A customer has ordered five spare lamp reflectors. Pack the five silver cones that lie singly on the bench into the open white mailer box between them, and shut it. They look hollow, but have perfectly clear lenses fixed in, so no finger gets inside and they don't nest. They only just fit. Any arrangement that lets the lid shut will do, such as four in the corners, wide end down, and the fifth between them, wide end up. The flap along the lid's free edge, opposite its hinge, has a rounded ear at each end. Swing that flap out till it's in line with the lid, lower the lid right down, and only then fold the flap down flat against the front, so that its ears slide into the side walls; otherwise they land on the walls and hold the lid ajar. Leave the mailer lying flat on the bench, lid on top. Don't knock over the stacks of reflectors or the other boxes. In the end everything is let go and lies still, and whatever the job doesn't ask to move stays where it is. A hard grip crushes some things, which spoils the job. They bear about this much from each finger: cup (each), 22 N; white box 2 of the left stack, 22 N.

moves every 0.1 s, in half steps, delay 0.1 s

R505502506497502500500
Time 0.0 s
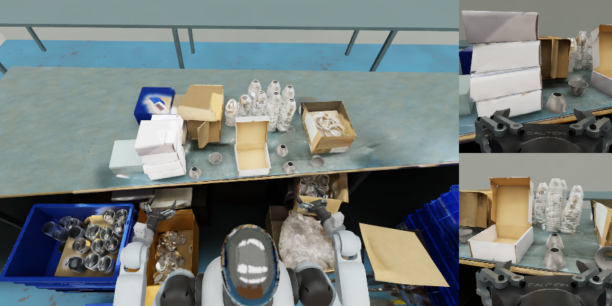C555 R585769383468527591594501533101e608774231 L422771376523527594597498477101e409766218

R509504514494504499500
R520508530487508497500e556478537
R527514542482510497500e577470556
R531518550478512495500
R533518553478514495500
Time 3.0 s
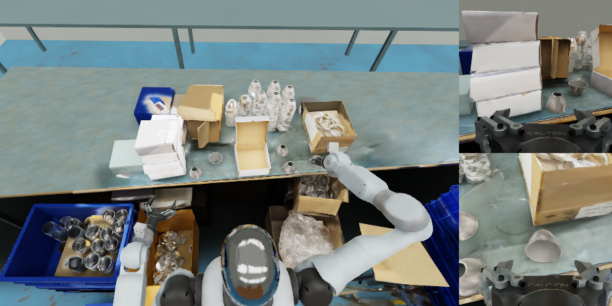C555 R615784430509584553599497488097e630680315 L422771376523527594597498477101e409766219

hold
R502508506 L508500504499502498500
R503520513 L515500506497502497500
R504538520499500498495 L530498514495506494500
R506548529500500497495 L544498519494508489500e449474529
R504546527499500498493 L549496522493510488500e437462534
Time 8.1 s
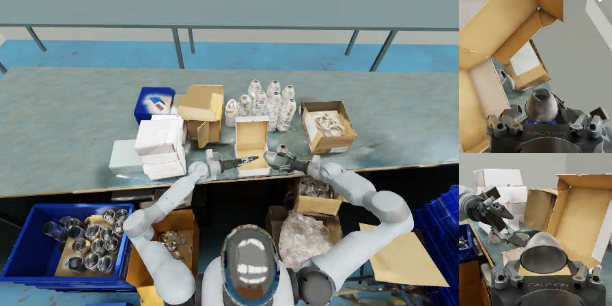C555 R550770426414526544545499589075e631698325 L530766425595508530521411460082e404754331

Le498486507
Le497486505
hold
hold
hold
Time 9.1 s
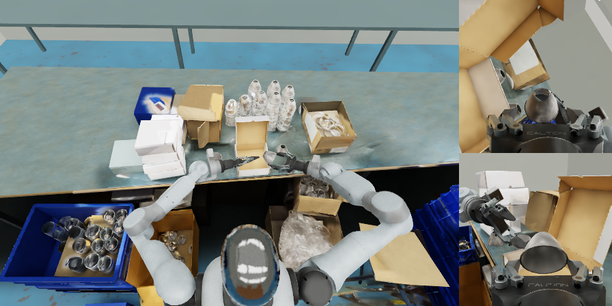C555 R550770426413525543544499590075e631699325 L530766425595508529520410460082e405753333

L513500503
L525502505
L540504508502500499495
L542504510501500502495e523488525
L538504508501500502493e520482525
L525502505
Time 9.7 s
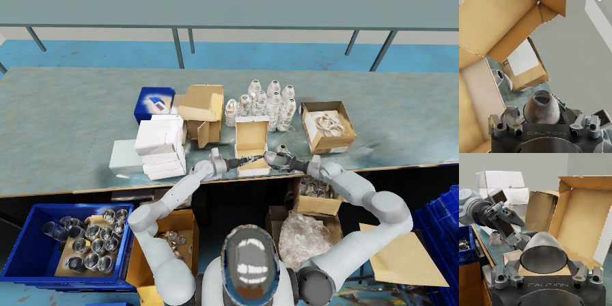C555 R550770426413525543544499590075e631699325 L537766427595508530520411460077e409752336

L521508501500502500493
L519504505500500500493
L519502505500500500495e510486515
L517502502e509482514
L515504503
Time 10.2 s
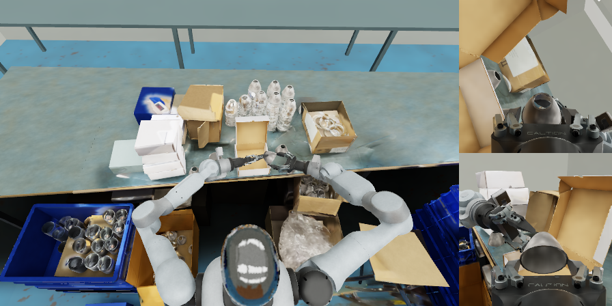C555 R550770426413525543544499590075e631699325 L542766429595508530520411459068e412750340

L513504500
L511500501
L513500503
L511500501500500500495e505488509
L506500501498500501495e501486507
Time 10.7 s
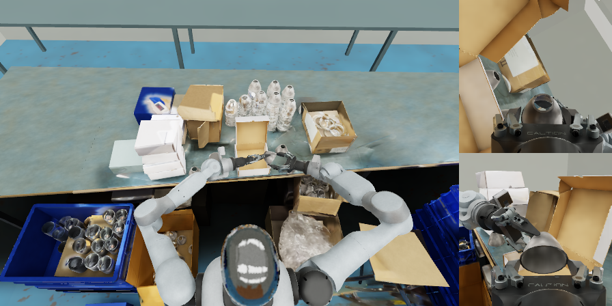C555 R550770426413525543544499590075e631699325 L544767429595508530520411460067e414749341

L502502499498502501493
L500502497500502500493
L502502499500500500493
L503502497500500500493
L502502499500500500493
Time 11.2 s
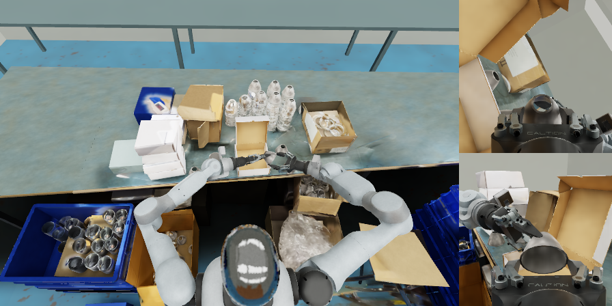C555 R550770426413525543544499590075e631699325 L545767429595508530520411460058e414748342

L502502499500500500493
L502502499500500500495
L502502499500500500506
hold
hold
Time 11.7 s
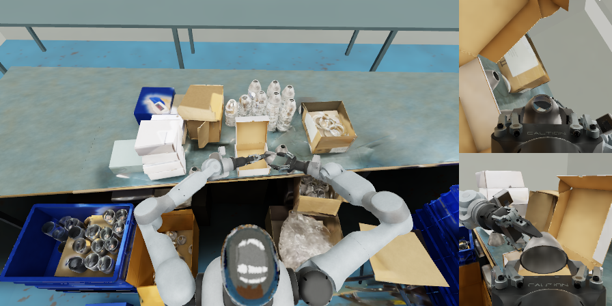C555 R550770426413525543544499590075e631699325 L545767429595508530520411460057e414748342

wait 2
R500500500500500500521
R500500500500500500521
R500500500500500500516
R500500500500500500505 L498494501
L498494501
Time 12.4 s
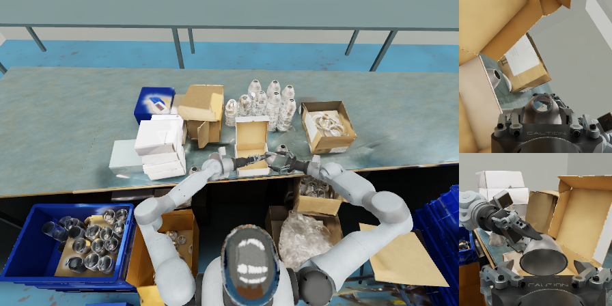C555 R550770426413525543544499590095e631699325 L545768429595508530520411460057e414748342

L498496501
hold
R506498498
R513496494
R528494487
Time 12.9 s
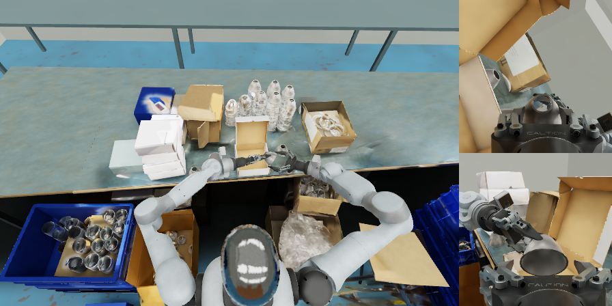C555 R550769426413525543544499590096e632699324 L545767429595508530520411460057e414748342

R539494481
R544496482499500496500 L498500504504502505500e499478508
R544496482 L498502507506502508500e500470513
R545498486496498493500 L492508519512504518500
R545506492494496487500 L491516520517508527500
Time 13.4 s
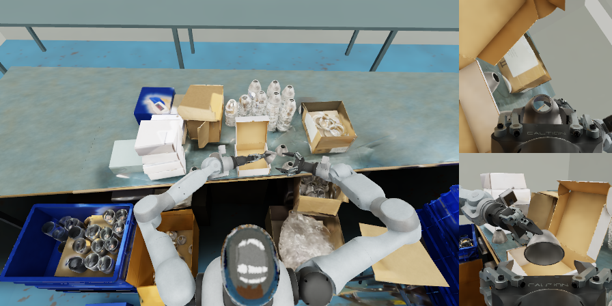C555 R559767422413527542543498590096e635698318 L544767430595511528523413456057e414743344

R542510504495494481495 L490508529521508529500
R542518510494492477495 L490514529521508529500
R538522515493490472493 L489516527521510529500
R538522518492490471494 L487514529523510531500e522440523
R539522520492490471493e476484530 L486514530523508531500e523436522
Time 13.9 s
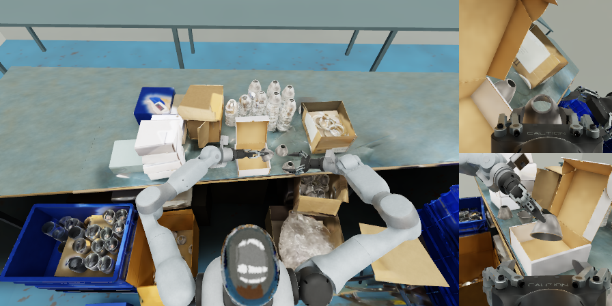C555 R568770422417546532534497594089e633694321 L542770436592531524539432438057e418733349

R541524518493490469494e474488532 L487514529523508531500
R536522519493490472493 L487516529521508532500
R535522518492490471495 L490514529521508532500
R541528518490492469500 L490512529523510531500
R540526517492490471500 L490514529523510531500e537446514
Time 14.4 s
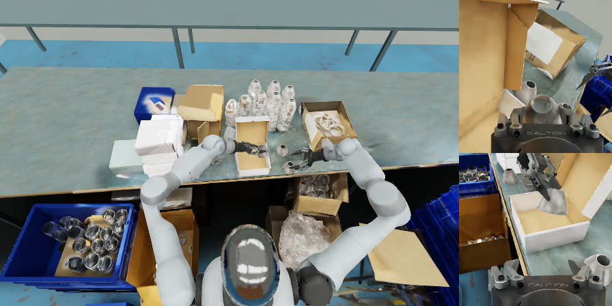C555 R576775426429568520523496597080e625690330 L538772444582551526549459423057e424719353

R538526515493490472500 L490512529520508528500e537446511
R534522513494494477500 L492512525519506526500
R527518511495496481500 L492512519514504520500
R524516507494496484500 L496508517511506517500
R521514506495496488500 L496508517510506515500
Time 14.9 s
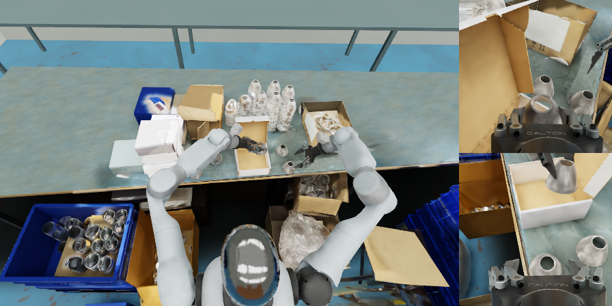C555 R582779429443582510515498599079e616688339 L536774449572563530550483415057e432709356

R521512506495496488500 L497506515511504514500
R519514505497496487500 L496506514510502512500
R511508504498498491500 L499504508506502508500e517478502
R513508503498500494500 L501504507506502508500e520478502
R515512503498498491500 L496506511506502511500
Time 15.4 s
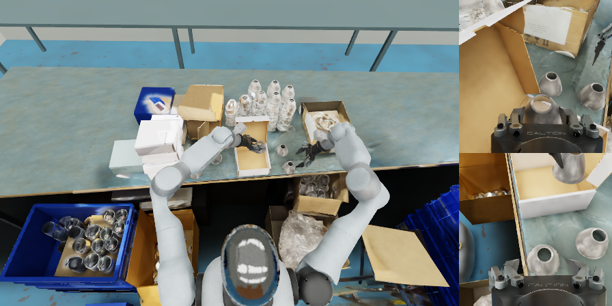C555 R584781431450586506511499599079e611688343 L536775452567567532548494413057e436706356

R513510503496500493500 L498506507504502507500
R506506501
R506504501
R504504499
R504504499
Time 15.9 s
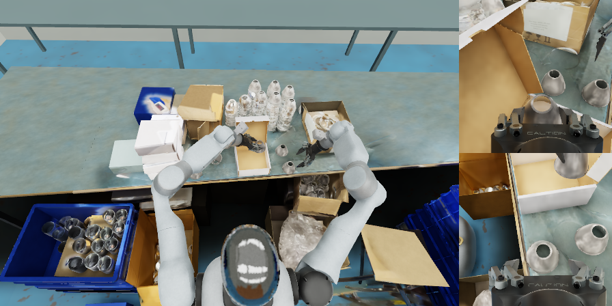C555 R585781431453588505510500599079e610689344 L536776453564569533548498412057e438704357

R504504499
R504502499
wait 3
R496512501 L500504500
R490522503 L500510500
R478540502500498500495 L501526502
R471552503501498502495 L501542502500500503500
